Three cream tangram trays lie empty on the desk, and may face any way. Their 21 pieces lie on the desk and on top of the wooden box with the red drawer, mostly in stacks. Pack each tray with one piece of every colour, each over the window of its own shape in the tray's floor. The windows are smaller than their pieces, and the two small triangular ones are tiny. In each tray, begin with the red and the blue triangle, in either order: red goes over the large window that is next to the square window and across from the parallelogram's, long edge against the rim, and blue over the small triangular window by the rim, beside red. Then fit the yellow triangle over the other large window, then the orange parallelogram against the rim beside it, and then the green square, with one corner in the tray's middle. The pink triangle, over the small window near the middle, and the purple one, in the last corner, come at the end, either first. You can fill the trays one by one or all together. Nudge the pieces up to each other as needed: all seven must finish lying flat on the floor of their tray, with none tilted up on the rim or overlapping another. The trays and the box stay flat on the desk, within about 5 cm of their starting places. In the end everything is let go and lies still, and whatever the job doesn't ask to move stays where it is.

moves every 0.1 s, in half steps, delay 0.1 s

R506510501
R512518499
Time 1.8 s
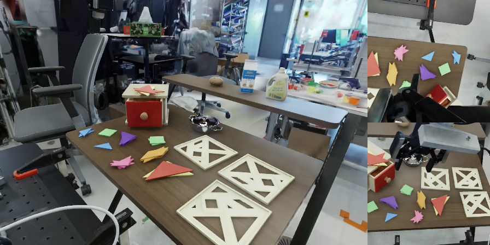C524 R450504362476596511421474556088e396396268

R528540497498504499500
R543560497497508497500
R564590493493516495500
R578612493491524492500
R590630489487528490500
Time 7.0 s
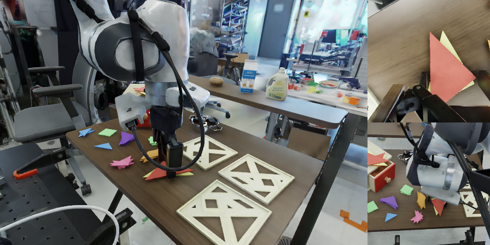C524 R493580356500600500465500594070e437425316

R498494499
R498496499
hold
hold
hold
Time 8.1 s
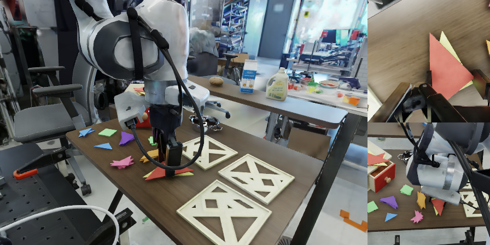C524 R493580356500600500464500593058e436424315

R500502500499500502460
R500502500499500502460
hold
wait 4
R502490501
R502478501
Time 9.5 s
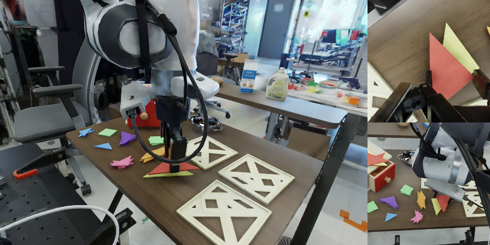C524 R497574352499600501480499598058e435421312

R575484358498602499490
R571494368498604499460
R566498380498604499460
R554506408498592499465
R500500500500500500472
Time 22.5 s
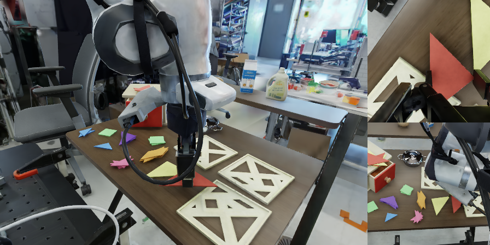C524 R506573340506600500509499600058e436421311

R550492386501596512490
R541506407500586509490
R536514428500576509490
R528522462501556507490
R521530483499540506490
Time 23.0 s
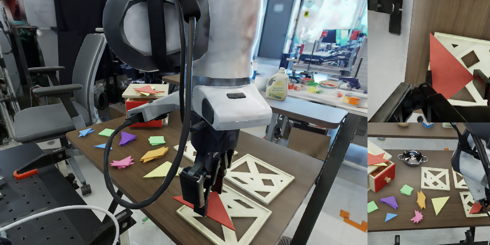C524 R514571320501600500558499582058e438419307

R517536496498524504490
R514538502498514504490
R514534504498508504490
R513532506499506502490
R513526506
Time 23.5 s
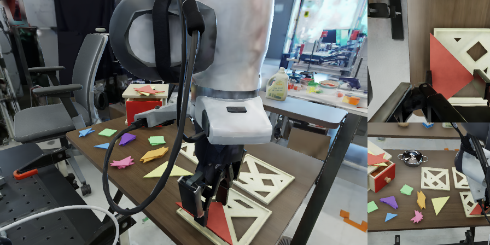C524 R515574318500600500567500574058e440421308

R513520506
R515518506
R515516505
R515516505
R514516504
R512514503
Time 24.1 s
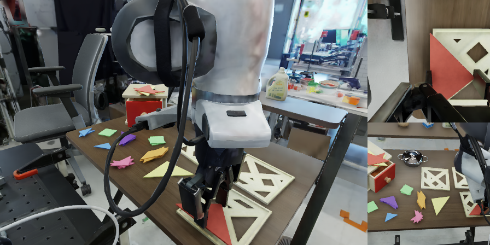C524 R515575318500600500568500573058e441423308

R507512503
R505508502
hold
hold
R497496501
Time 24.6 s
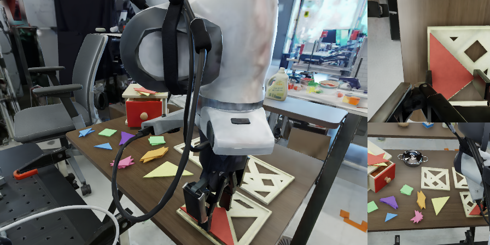C524 R517577319500600500569500573058e443425309

R496494500
R496494500
R496494500
R496494500
R496494500
R496494500
R498494499
R498494499
R498496499
R496496498
R497498497
R497500497
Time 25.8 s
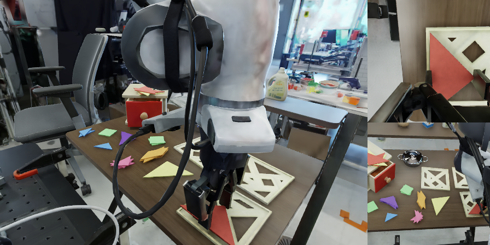C524 R517576319499600500569500573058e442424309

R495500496
R495500496
R497500497
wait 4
R501506498
R500512500
R502514501
R502516501
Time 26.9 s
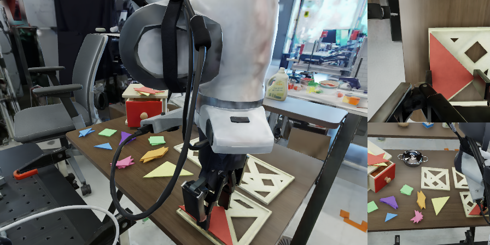C524 R516577319499600500569501572058e442424309

R504518502
R505518502
R505518502
R505516502
R505518502
R507516503
R507516503
R507516503
R510514502
R512510503
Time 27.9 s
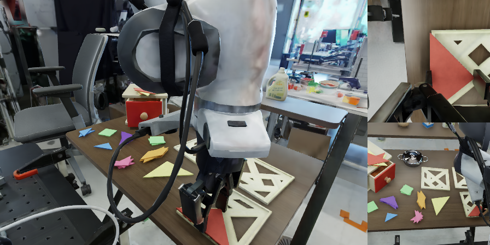C524 R515578318498600500569501572058e443425309

R512504503
R510500502
R507498503
hold
hold
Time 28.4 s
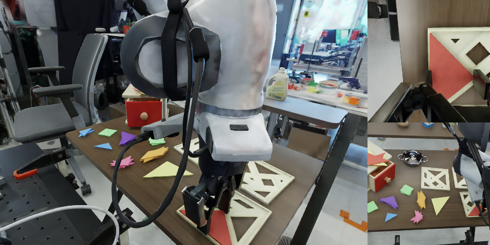C524 R517579319500600500569500573058e444426310

hold
hold
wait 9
R496500498499498502514
R496500498499498502507
R496500498499498502507
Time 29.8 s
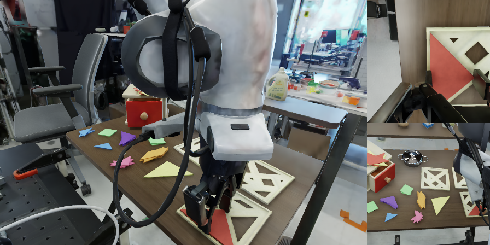C524 R517579319500600500569500573061e444426310

hold
hold
hold
hold
hold
hold
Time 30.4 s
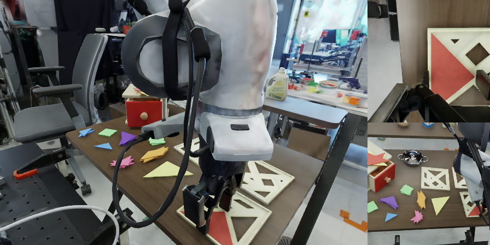C524 R516579319499600500568501573065e444426310

hold
hold
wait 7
R501488503
R501476503
R491464511501482498487
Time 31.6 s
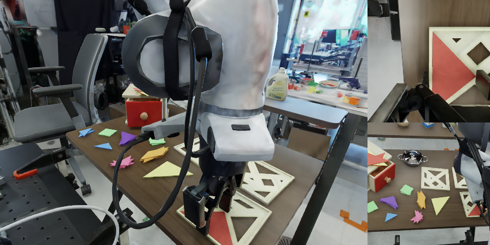C524 R517579318499600499568501574065e443426310

R481450522503466499487
R455450542503432499490
R430454555502406501500
R409466569504390502500
R399476576504382502500
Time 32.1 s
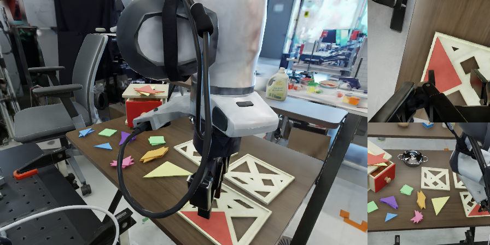C524 R513574324499600498538502592052e440422308

R400482578504378500500
R405486576505378498500
R408486575506378496500
R410486576506378496500
R412486577507376494500
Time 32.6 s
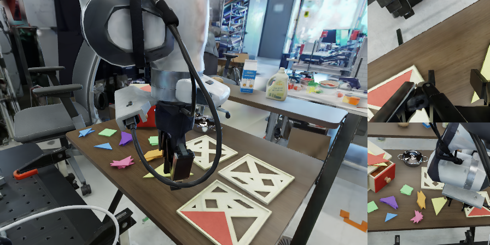C524 R495573338497600497462502592052e435417307

R412486577509376495500
R412486577508376497500
R413486578508376497500
R416486577508378497500
R418486578508378497500
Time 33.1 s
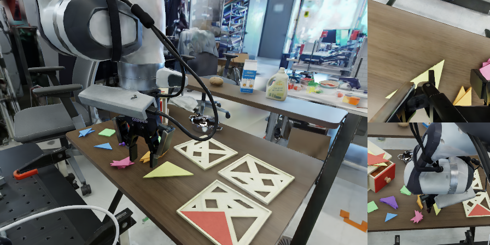C524 R479573353498600496407500536052e431415308

R415488579510378498500
R414488580509376500500
R414488580509376500500
R416490581509376500500
R422494579506378501500
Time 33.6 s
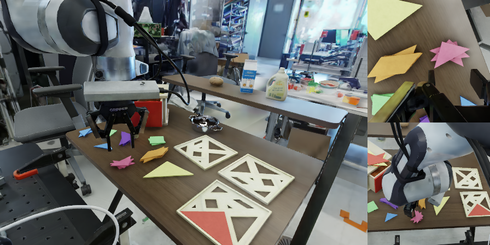C524 R462572367500600497409498458052e429415309

R427498577506378501500
R441506570505392502500
R450514563503406503500
R470524548503432503500
R481528538503452503500
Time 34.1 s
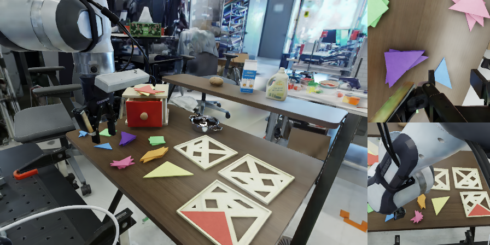C524 R450572377501600498457499410052e428416311

R490534528503472503500
R493536525505484502500
R496532524505492502500
R498530525505496502500
R499524528508498501500
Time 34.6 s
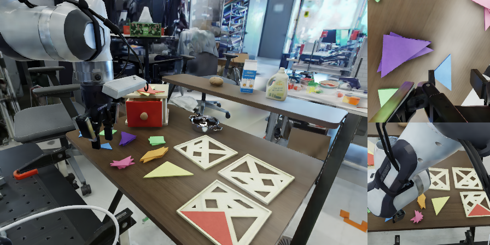C524 R448577378501600496472497404052e431420314

R499520528508498501500
R496514529508498501500
R496508529509498500500
R494504528509498500500
R494504528509498500500
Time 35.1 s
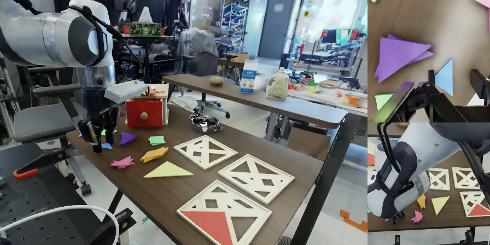C524 R449579378500600496472496404052e432422316

R494504528509498500500
R495504522506498501500
R495504515
R499502508
hold
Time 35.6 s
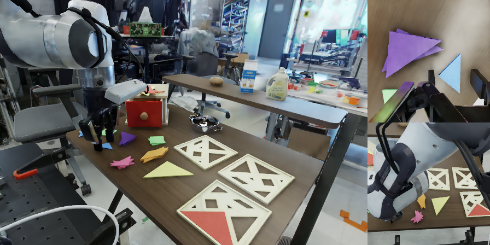C524 R448580381500600499473499404052e432422316

hold
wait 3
R501498498500494500500
R503496499500490500500
R503496499500492500500
R503496499
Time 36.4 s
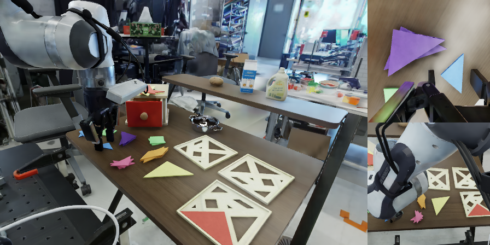C524 R448580382500600500476500403052e433423317

R503498499
R501498498
R502498496
R502498496
R502498496
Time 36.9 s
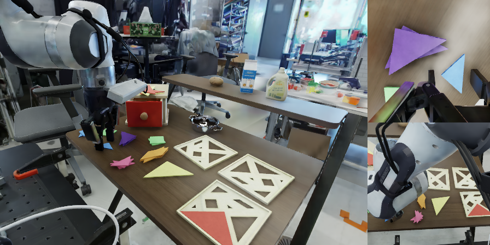C524 R448580382500600500477500403052e433423317

hold
hold
hold
R496498500
R496498500
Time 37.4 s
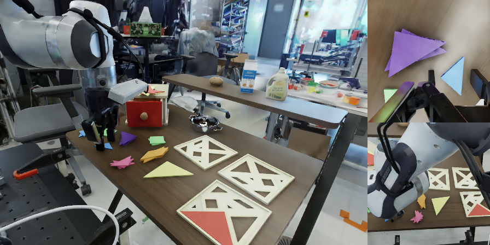C524 R449580382500600500477500403052e433423316

R496498498
hold
hold
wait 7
R499498497500500500460
R499498497500500500460
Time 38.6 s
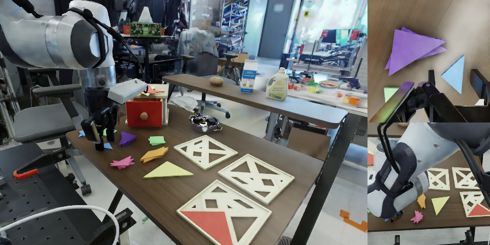C524 R448580382500600500478500403051e433423316

R500498500500500500460
R500498500500500500463
R499494497500500500473
R499496497500500500474
R499496497500500500474
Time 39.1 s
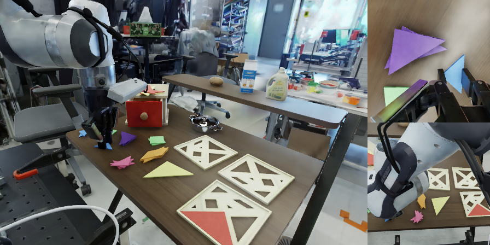C524 R448579382500600500478500403028e433422316

R501496498500500500474
R501496498
R501496498
R501496498
R500496500
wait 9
R500490500
R500478500
R515460487500516500490
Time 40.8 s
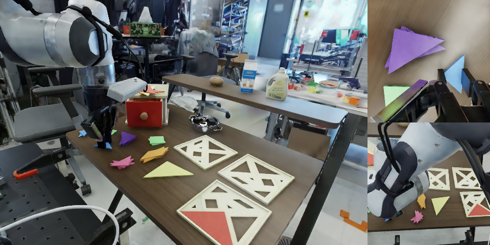C524 R448579382500600500478500403028e433421315

R528444475500534500490
R559448445500562500490
R583458421501586498490
R603474399501602498490
R615488387499610497490
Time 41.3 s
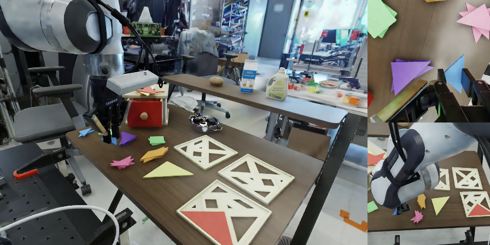C524 R457571374499600499450499414028e432416309

R620494387501614498490
R620498391502614496490
R620498396504614495490
R622498401502614495490
R622498401503614493490
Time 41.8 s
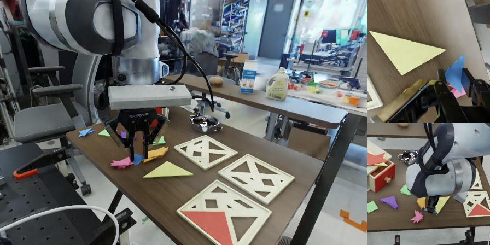C524 R480570351498600498406497467028e435414301

R626498402503614493490
R621500413502614495490
R616502424501614494490
R600510441500600496490
R586520455499588497490
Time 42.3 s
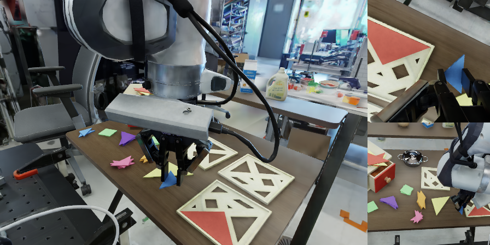C524 R499569331499600500407499537028e438414296

R561530475498564499490
R545536487498548499490
R532538497498530499490
R527538503496518498490
R527534503497510497490
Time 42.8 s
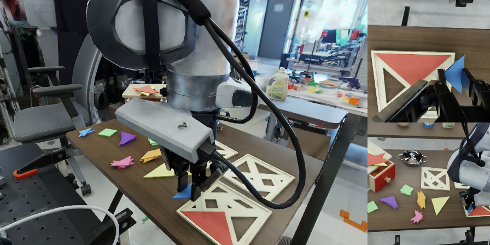C524 R505571326498600501425498566028e441416297

R527530503497508497490
R528526506498506495490
R528522506498506495490
R528518506500506496490
R528516506500506496490
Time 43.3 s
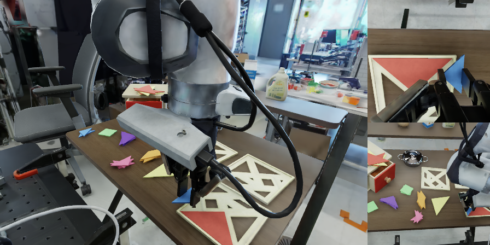C524 R505573326497600500426498567028e442418298

R528516506500504496490
R526516505498504495490
R523516503498504495490
R517514501
R511508500
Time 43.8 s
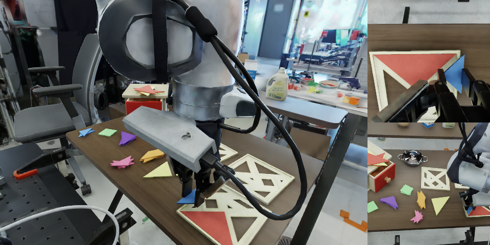C524 R508575326499600500427499569028e444419299

R504502502
hold
R497494501
R498494499
R497494497
